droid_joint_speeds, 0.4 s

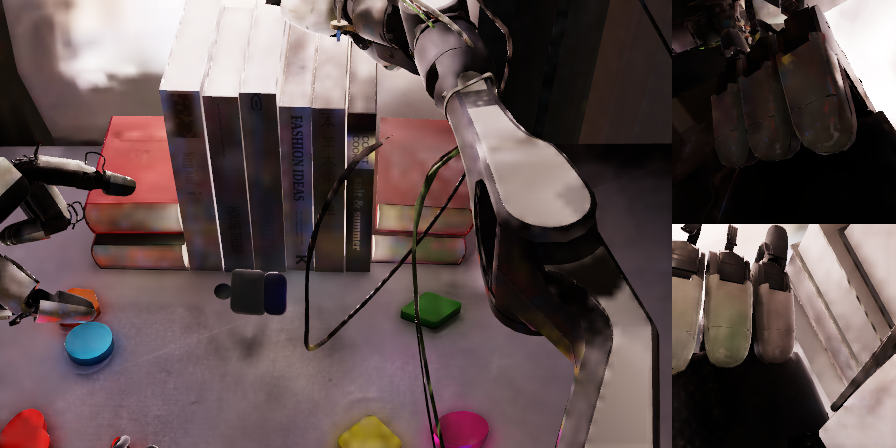R joints -4 -105 143 -102 33 -16, 749 -108 241, 39 -3 -92, -56 -80 -21, 98, tips 32 135 72, 36 9 81, 25 77 8, 41 75 -4, 54 73 -18. L joints 55 -61 77 2 -75 6, 450 130 197, -23 -97 -5, 87 -23 45, 96, tips 30 -133 79, 29 -9 84, 24 -73 13, 39 -71 1, 53 -71 -12. Camera -119 -83 796, 71 0 -71, 0 -100 0

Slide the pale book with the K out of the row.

[0.04, 0.18, -0.23, 0.01, 0.10, 0.08, 0.00, 0.000, 0.000, 0.000, 0.000, 0.000, 0.000, 0.000, 0.000, 0.000, 0.000, 0.000, 0.000, 0.000, 0.000, 0.000, 0.00, 0.00, 0.00, 0.00, 0.00, 0.00, 0.00, 0.000, 0.000, 0.000, 0.000, 0.000, 0.000, 0.000, 0.000, 0.000, 0.000, 0.000, 0.000, 0.000, 0.000, 0.000]
